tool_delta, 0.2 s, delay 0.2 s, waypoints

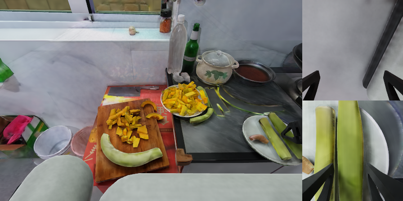R 481 449 274, -1 91 42, 100 0 1, 44. L -319 893 -2, 0 100 0, 97 0 25, 89. Base. Camera 508, 0 71 70, 100 0 0

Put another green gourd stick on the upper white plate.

R502505490500499499501 L500500500499500500500 B500500500
